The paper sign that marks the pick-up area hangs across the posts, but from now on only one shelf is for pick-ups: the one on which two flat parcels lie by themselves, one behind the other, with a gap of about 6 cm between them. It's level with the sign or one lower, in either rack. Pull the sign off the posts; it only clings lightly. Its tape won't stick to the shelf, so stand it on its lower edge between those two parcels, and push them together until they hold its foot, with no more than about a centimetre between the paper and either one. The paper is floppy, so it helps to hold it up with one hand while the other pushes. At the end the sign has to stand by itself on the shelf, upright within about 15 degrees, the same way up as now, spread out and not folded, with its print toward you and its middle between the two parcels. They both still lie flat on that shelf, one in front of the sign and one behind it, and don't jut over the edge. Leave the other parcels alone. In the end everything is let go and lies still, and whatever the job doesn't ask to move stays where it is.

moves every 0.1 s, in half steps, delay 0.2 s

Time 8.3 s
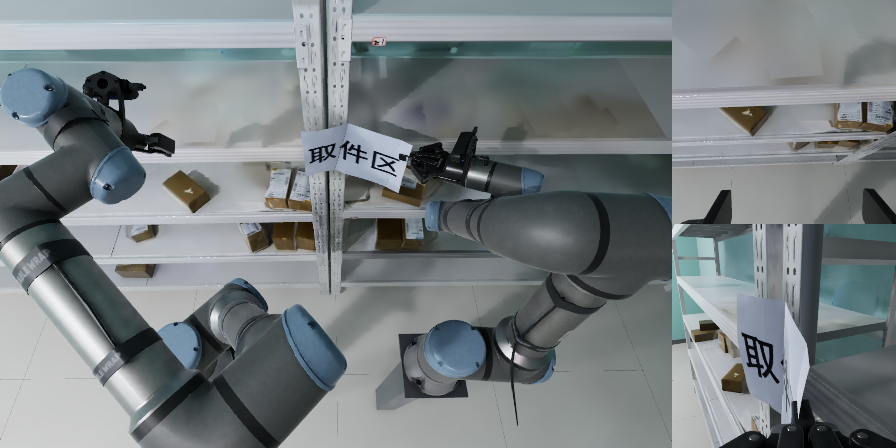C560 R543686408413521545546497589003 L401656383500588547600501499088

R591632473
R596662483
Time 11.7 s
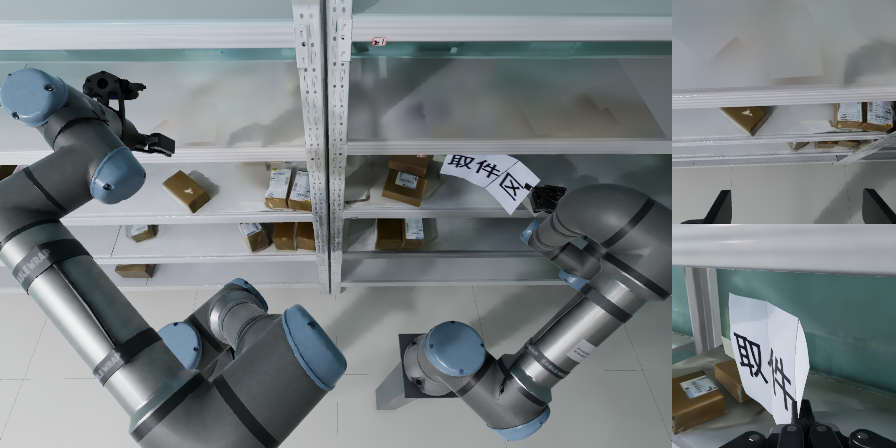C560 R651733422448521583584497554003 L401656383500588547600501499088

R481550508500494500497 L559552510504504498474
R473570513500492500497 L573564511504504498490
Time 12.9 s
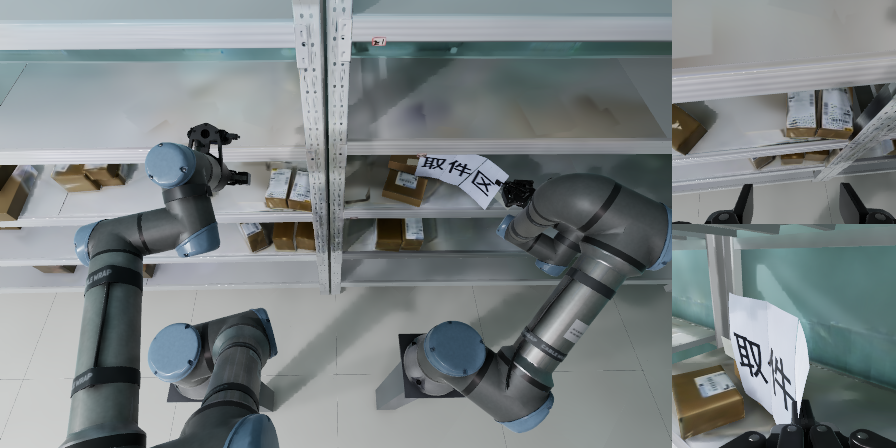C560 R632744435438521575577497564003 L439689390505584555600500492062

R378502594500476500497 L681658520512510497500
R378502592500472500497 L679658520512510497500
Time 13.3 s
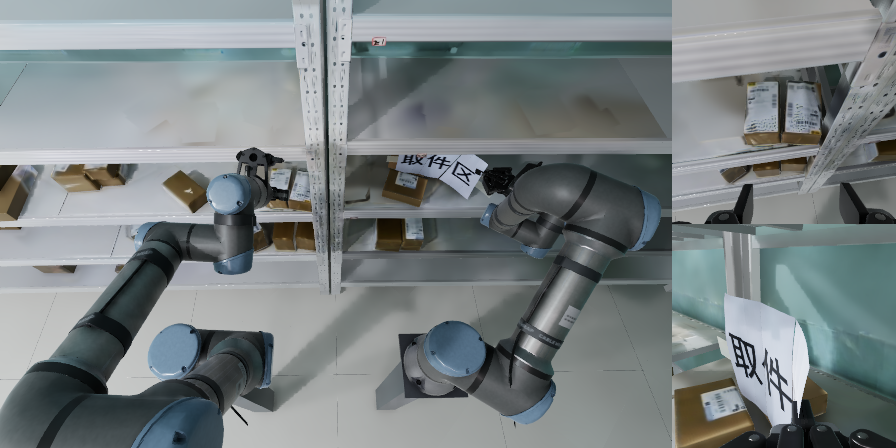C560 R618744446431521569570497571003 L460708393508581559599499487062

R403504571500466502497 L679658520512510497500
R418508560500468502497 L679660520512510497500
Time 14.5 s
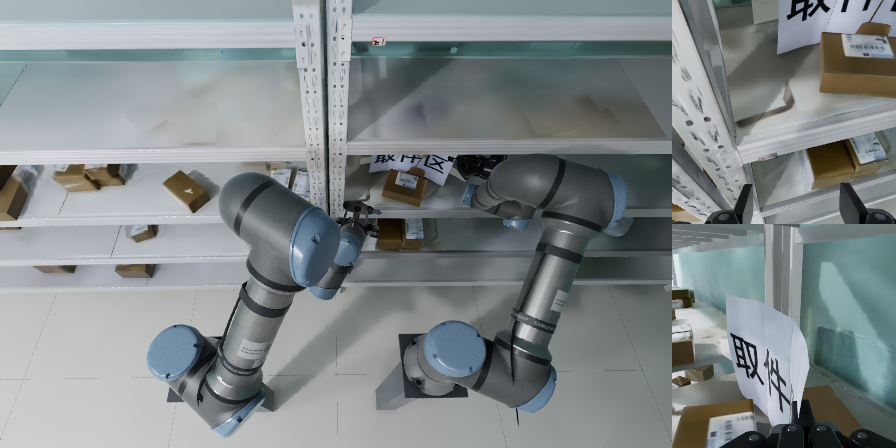C560 R599747461418521553553497585003 L524763405518570569597500475062

L649586615510508497500
L635572616508506499500
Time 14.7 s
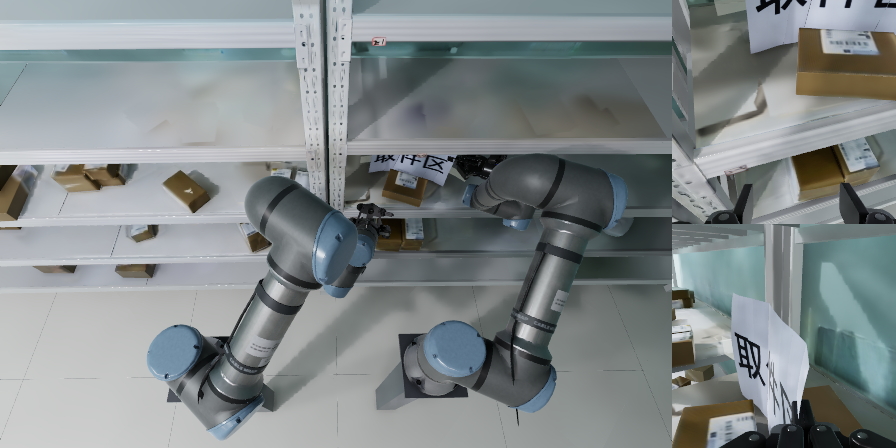C560 R599747461417521553553497585003 L535771410520568570596499473062

L612556604506506499500
L594544590506504501500
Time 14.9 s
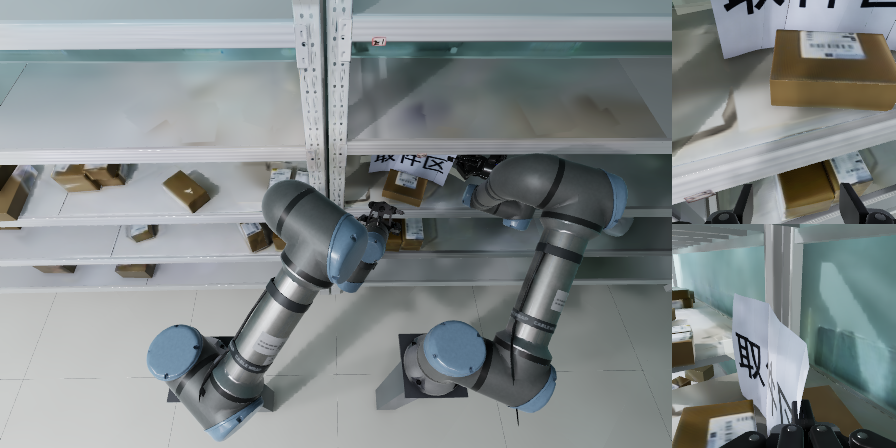C560 R599747461417521553553497585003 L544776417522567571596499471062

L570532569
L551524551
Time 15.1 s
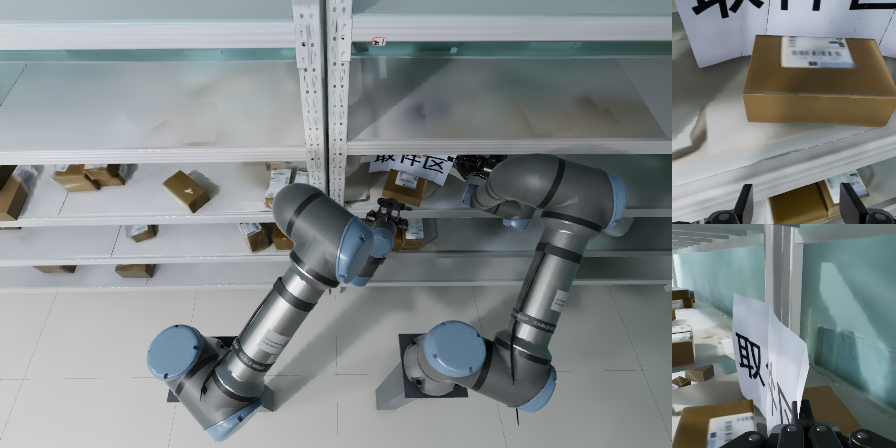C560 R599747461417521553553497585003 L551780424523566572595500470062

L533516533
L520510518
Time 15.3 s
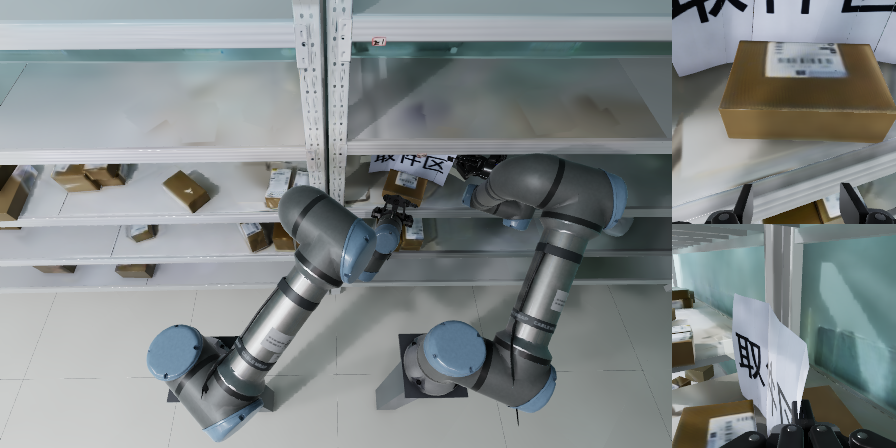C560 R599747461417521553553497585003 L557782429523565572595500469062

L511506509
L506504505
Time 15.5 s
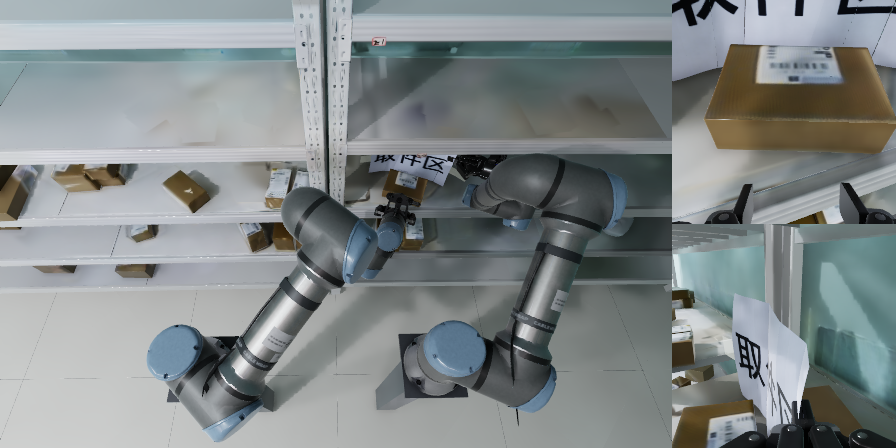C560 R599747461417521553553497585003 L558783431524565573595500469062

L502504502
hold
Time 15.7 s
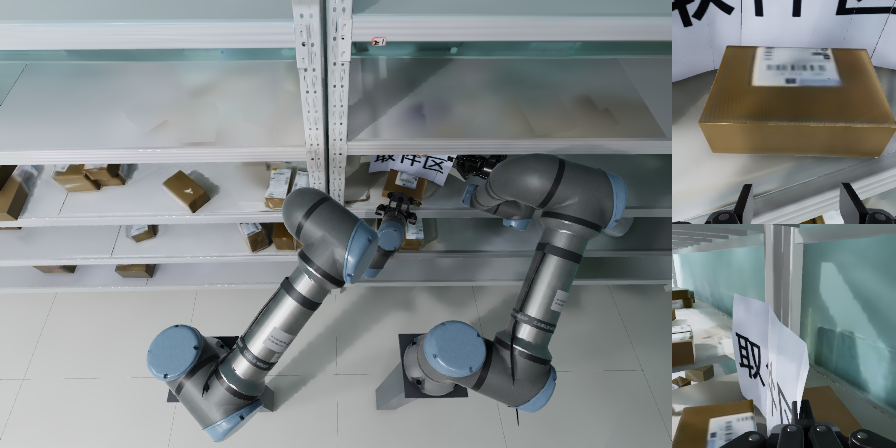C560 R599747461417521553553497585003 L559783431523565573595500469062

hold
hold
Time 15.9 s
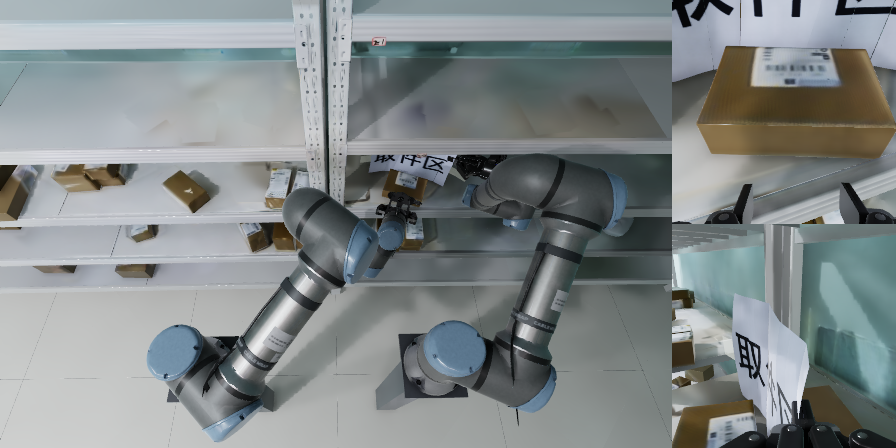C560 R599747461417521553553497585003 L559783432523565573595500469062

hold
hold
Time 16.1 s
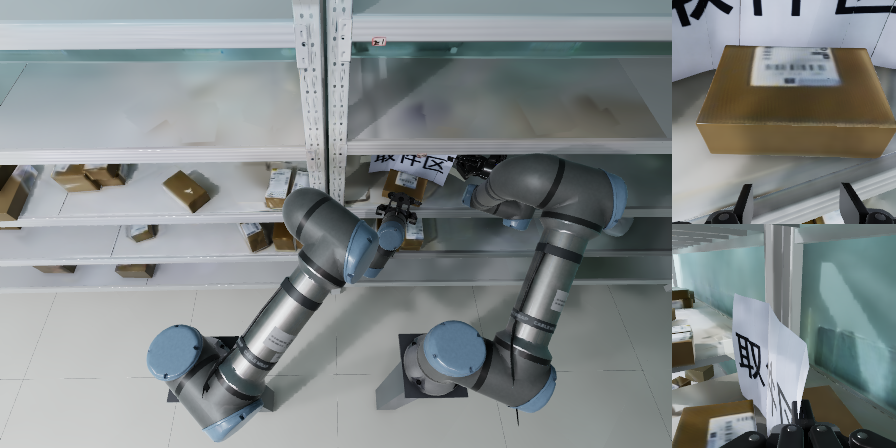C560 R599747461417521553553497585003 L559783432523565573595500469062

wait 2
L503498510
L506498519
L512498537
L517500552
L518500558
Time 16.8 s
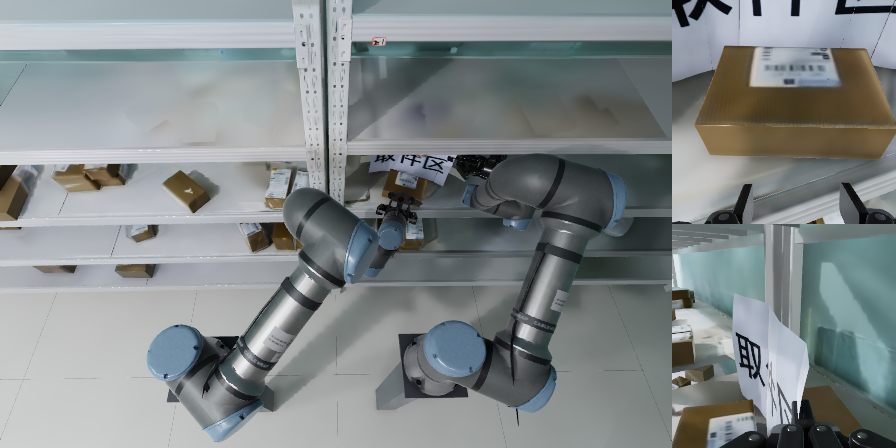C560 R599747461417521553553497585003 L560783432523565573595501469062

L520500562
L520500562
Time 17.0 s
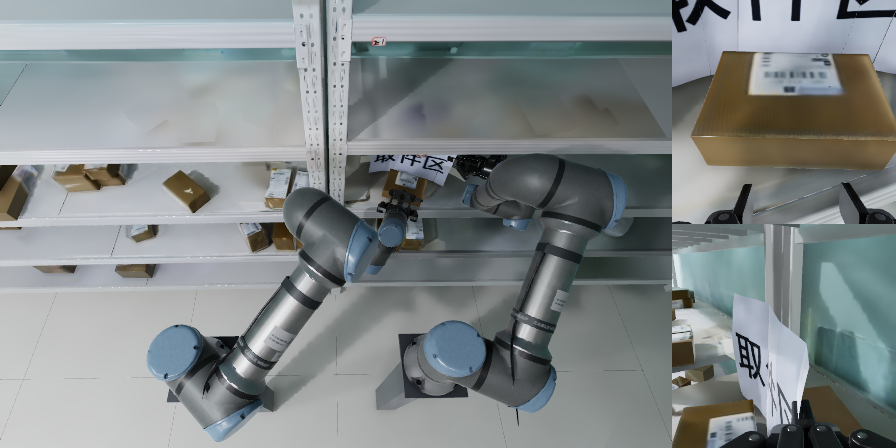C560 R599747461417521553553497585003 L561783435523565573595501469062

L520500562
L517500554
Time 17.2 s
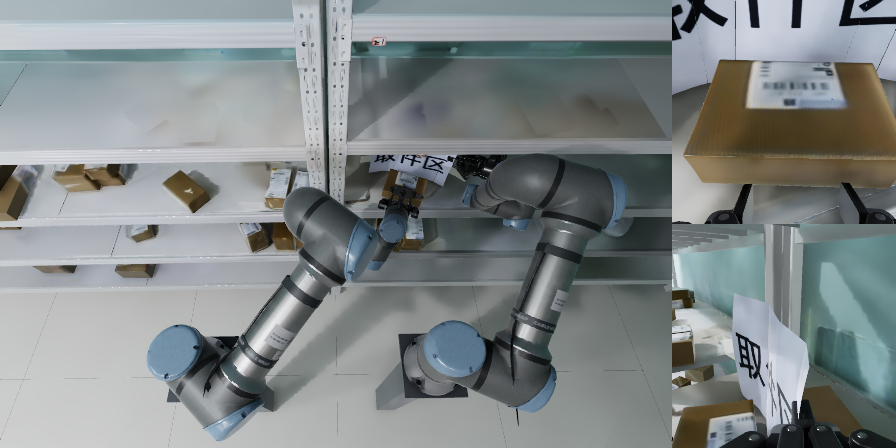C560 R599747461417521553553497585003 L562783439523565573595501469062

L513500548
L510500537
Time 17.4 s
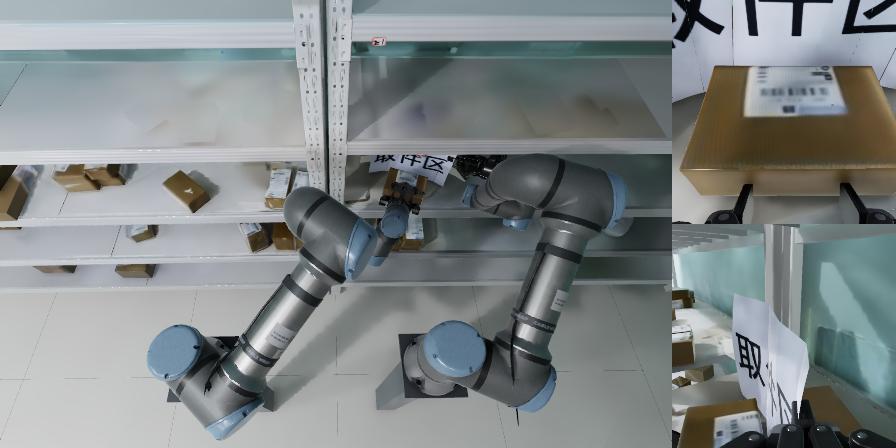C560 R599747461417521553553497585003 L563783442523565573595501469062

L509500531
L506500521
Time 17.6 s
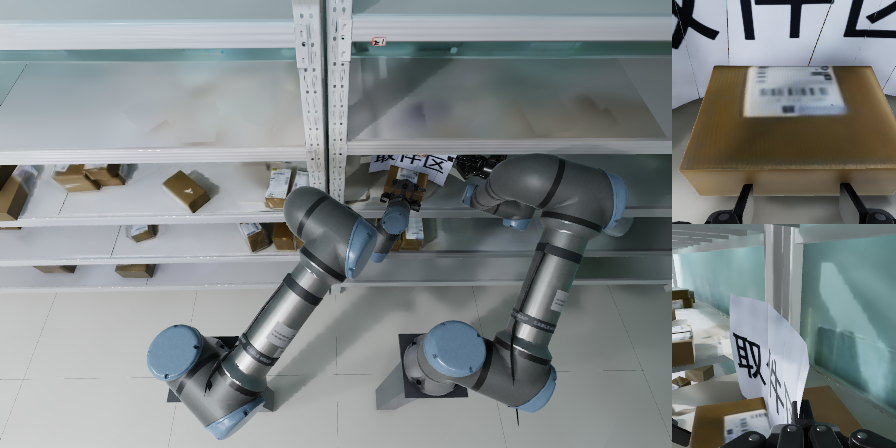C560 R599747461417521553553497585003 L564783445523565573595501469062

L505500515
L503500508
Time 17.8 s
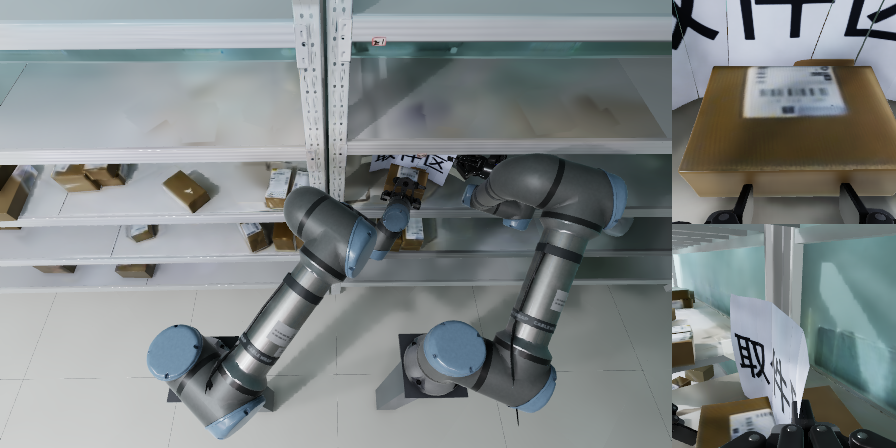C560 R599747461417521553553497585003 L565783447523565573595501469062

L502500504
hold
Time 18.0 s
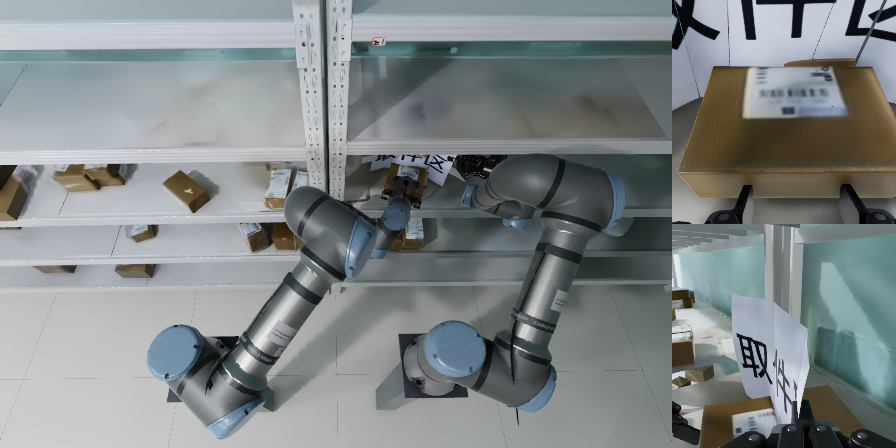C560 R599747461417521553553497585003 L565783448523565573595501469062

hold
hold
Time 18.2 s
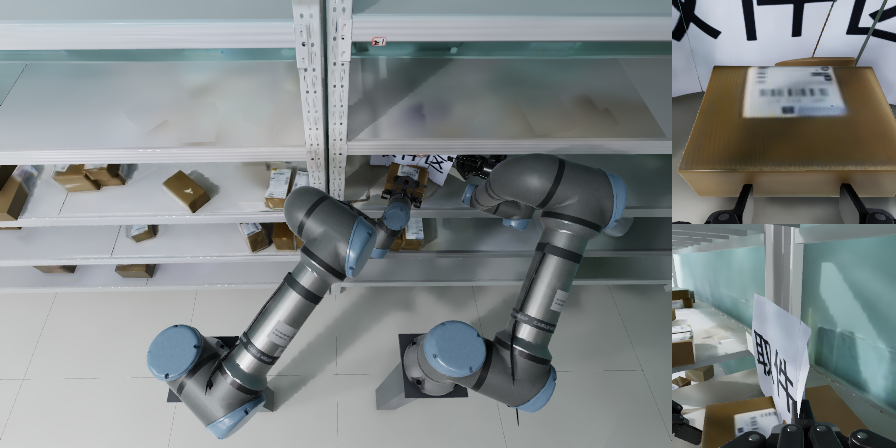C560 R599747461417521552553497585003 L565783448523565573595501469062

hold
R500502500498500500533
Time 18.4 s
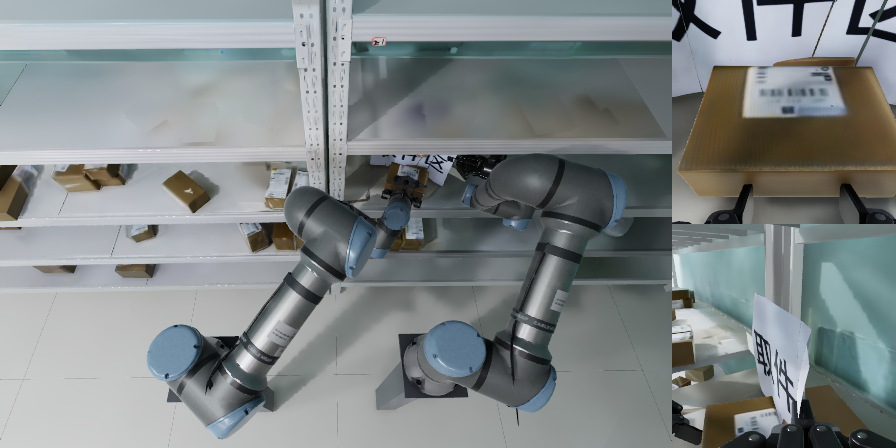C560 R599747461417521552553497585003 L565783448523565573595500469062

R500502500500500500533
R502502500500500500533
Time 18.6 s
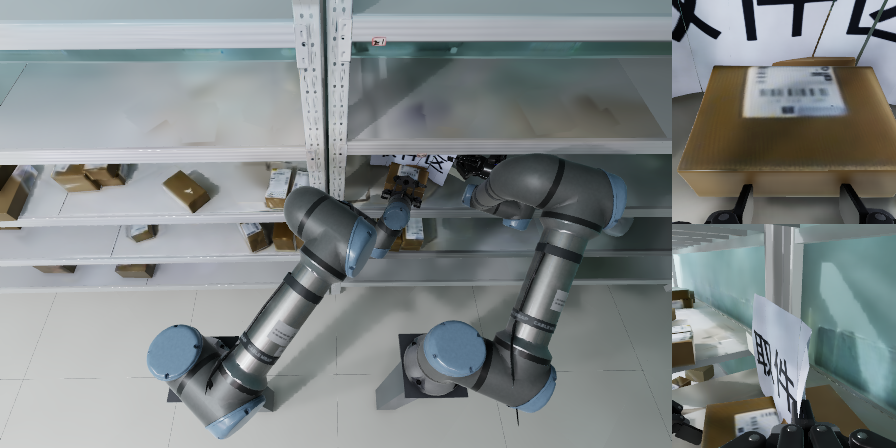C560 R599747461417521552553497585003 L565784448523565573595500469062

R502502500500500500533
R500498498500500500525
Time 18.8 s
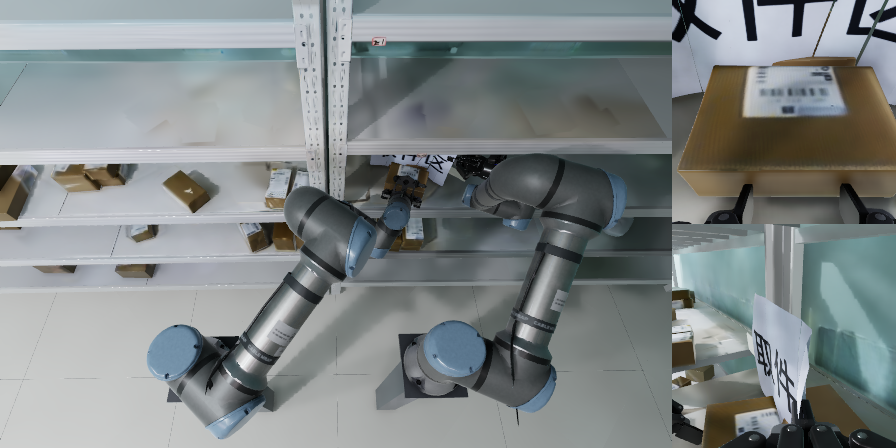C560 R599747461417521552553497585007 L565784449523565573595500469062

R500498498500500500511
hold
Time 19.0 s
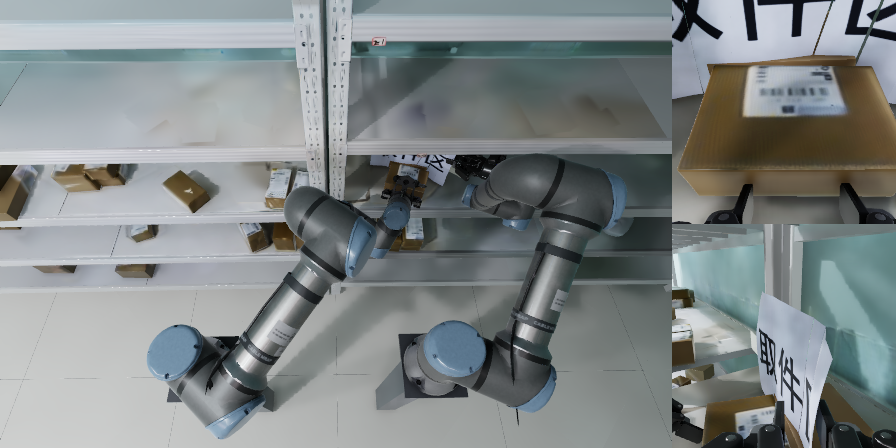C560 R599747461417521552553498585030 L565784449523565573595500469062

hold
R500496500
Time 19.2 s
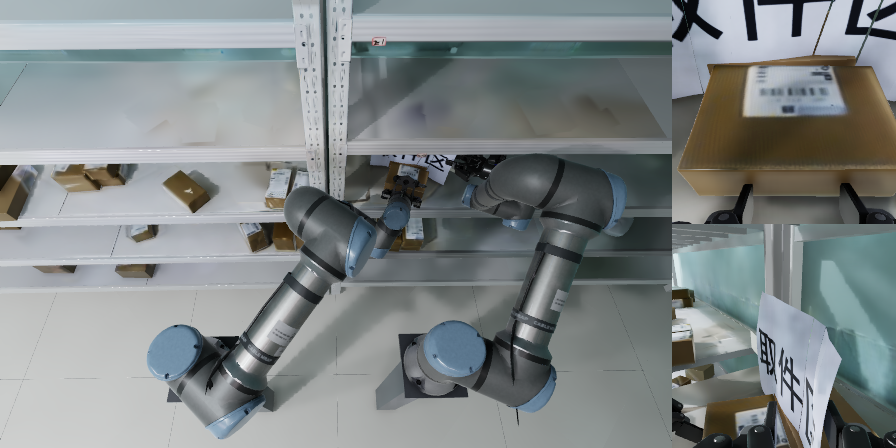C560 R599747461417521552553498585035 L565784449523565573595500469062

R502496500
R502496502
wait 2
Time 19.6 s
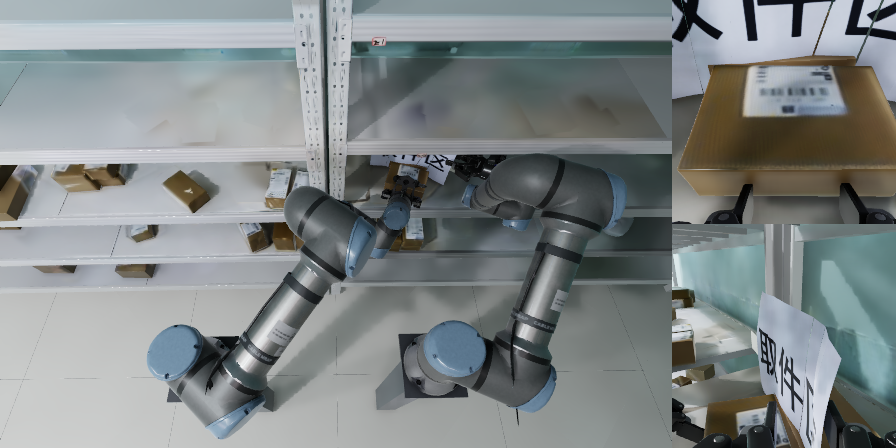C560 R599747461417521552553498585036 L565784449523565573595500469062

R513498493 L497496490
R523498486500504500500 L492492479
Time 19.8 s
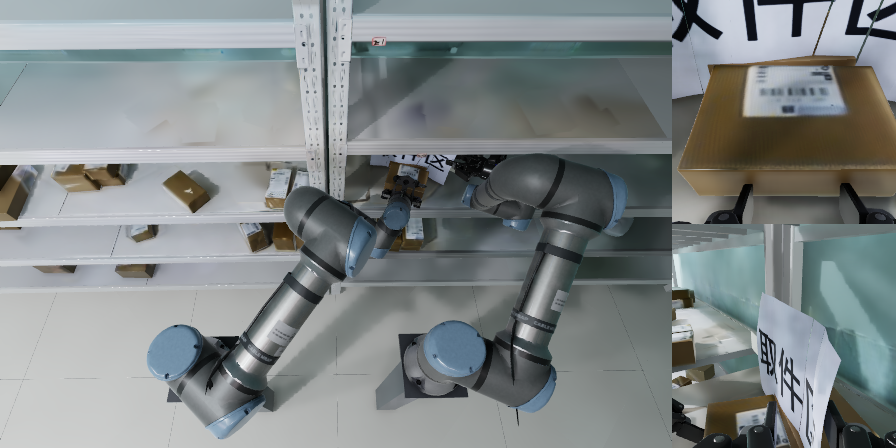C560 R599747461417521552553498585036 L565784449523565573595500469062

R554496461500512500500 L483478448
R583496438500520500500 L476460421
R597494413500526500500 L466438392
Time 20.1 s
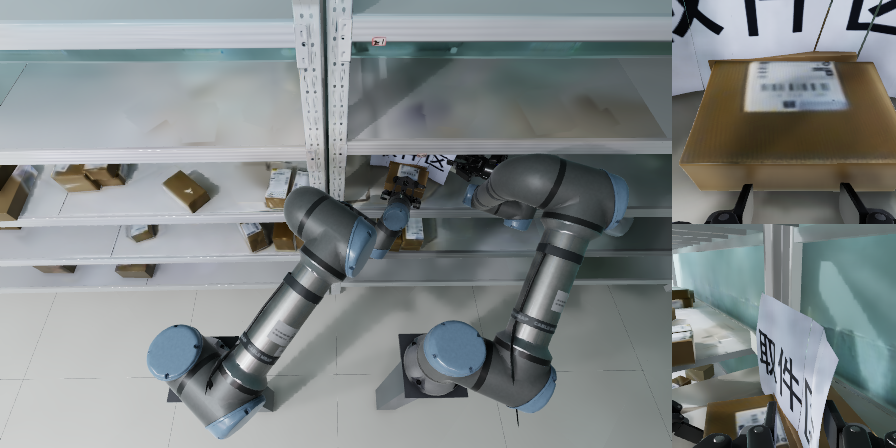C560 R600747460418521553554498584036 L564784447523565572595501469062

R605496396500532500500 L458420371
R595496395500530500500 L457412369
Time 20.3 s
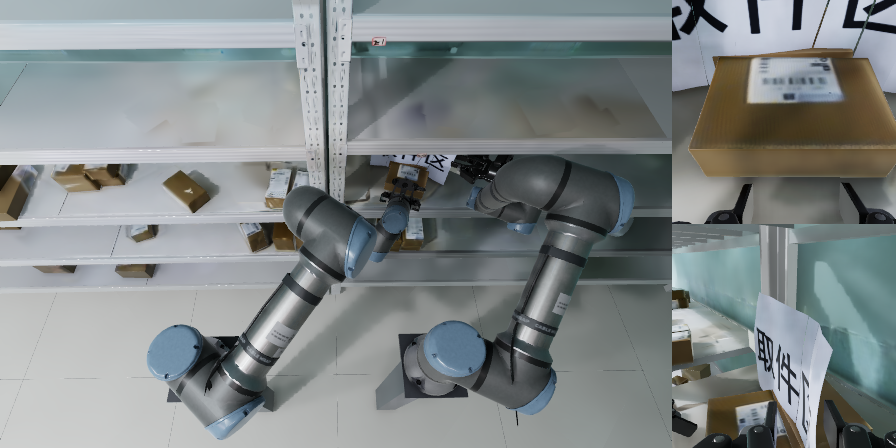C560 R604746457420521556556498583036 L563782443523565572595501469062

R584498400500528500500 L458410371
R564498422500522500500 L463420390
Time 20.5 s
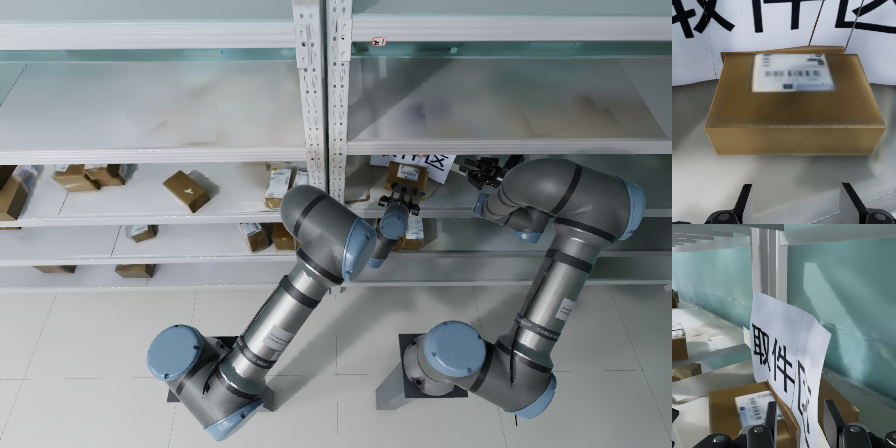C560 R611746451423521561561498579036 L561778436523565572595501469062

R548500440500516500500 L469430406
R530500461500512500500 L477446429
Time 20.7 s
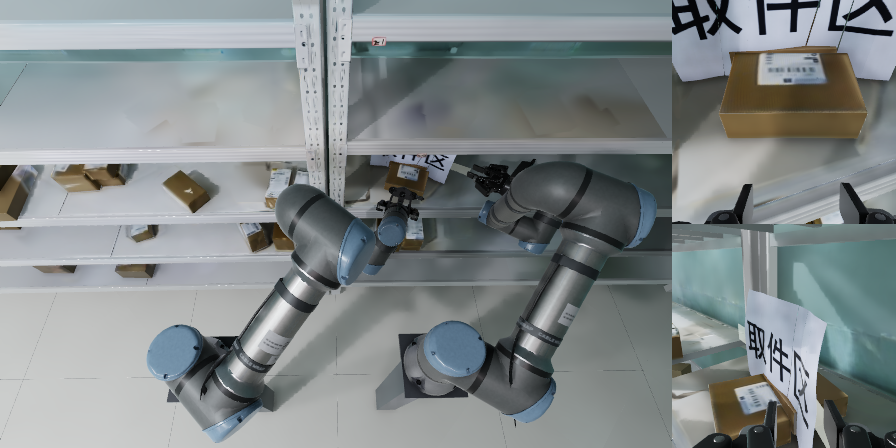C560 R617746443428521566567498574036 L558772426523565572595501469062

R516502477500506500500 L483458446
R509502487 L489472465
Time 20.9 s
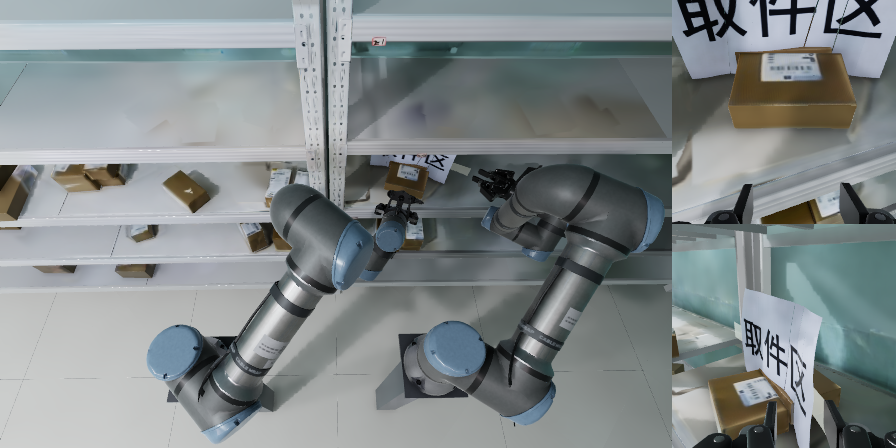C560 R619746441429521568569498572036 L556769422523565572595501469062

R505502494 L494482479
L497488490
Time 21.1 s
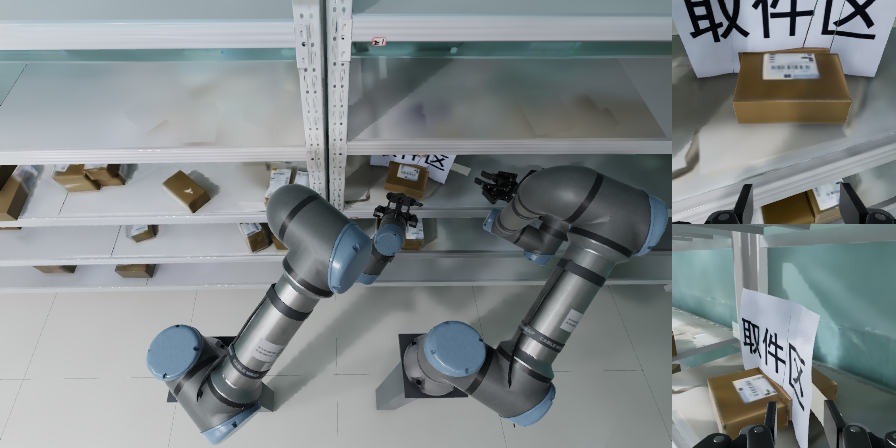C560 R621746439431521569570498571036 L555766419523565572595501469062

L499492494
L500494498
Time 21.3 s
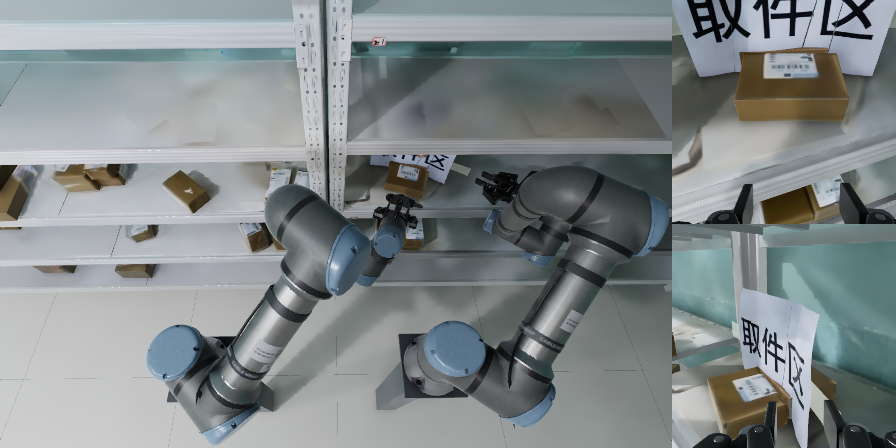C560 R621746439431521569570498571036 L555766417523565572595501469062

L502496500
hold
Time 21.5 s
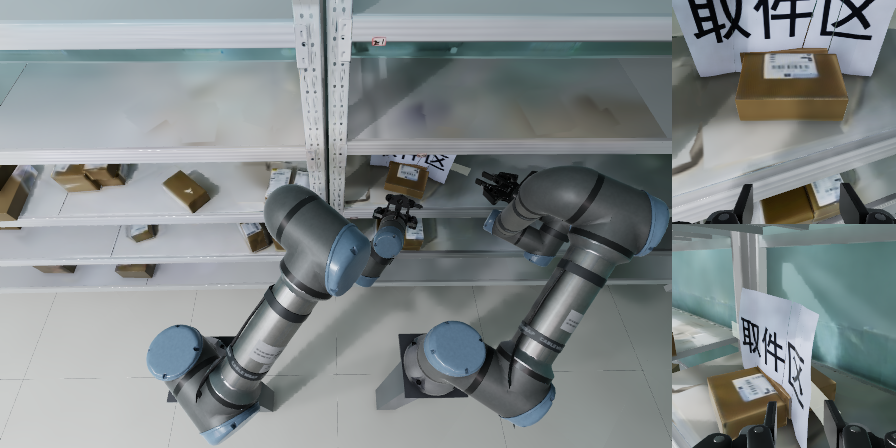C560 R621746439431521569570498571036 L554765417523565573595501469062

hold
hold
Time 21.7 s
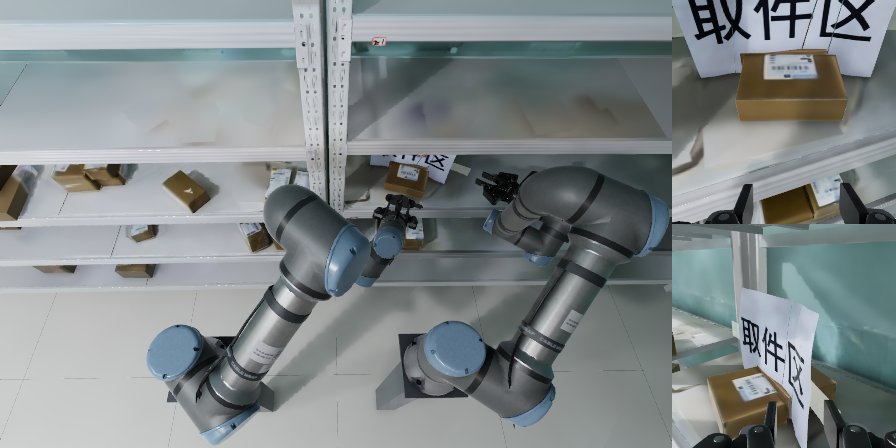C560 R621746439431521569570498571036 L554765416523565573595500469062

hold
hold
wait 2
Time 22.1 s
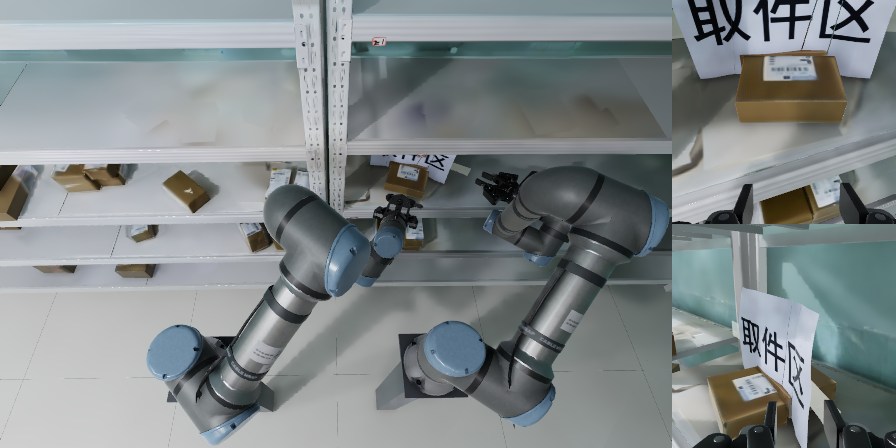C560 R621746439431521569570498571036 L555764417524564573595500469062

hold
L498504500
L498504498
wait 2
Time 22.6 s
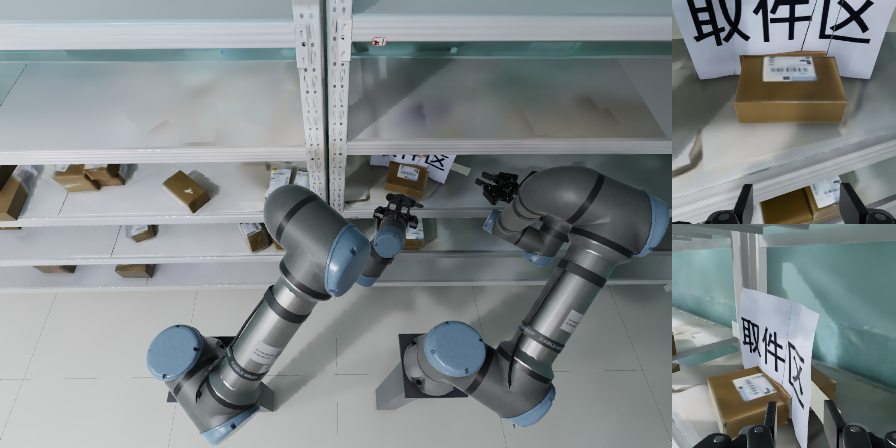C560 R621746439431521569570498571036 L555764417523565573595500469062

hold
hold
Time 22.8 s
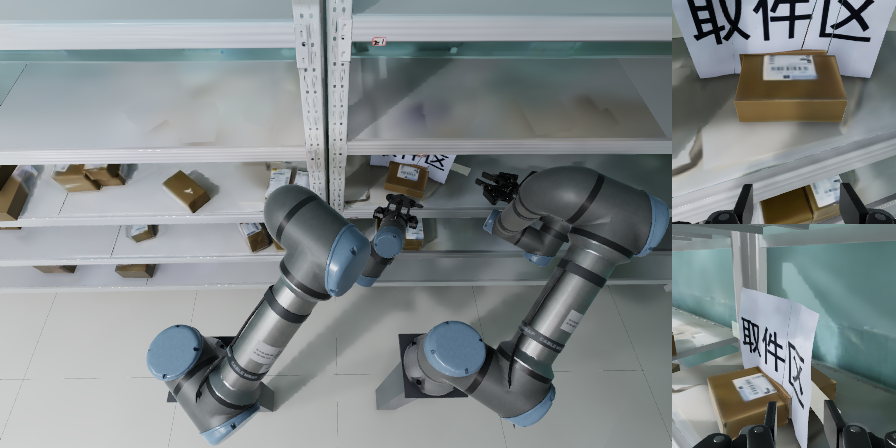C560 R621746439431521569570498571036 L555765417523565573595500469062

done
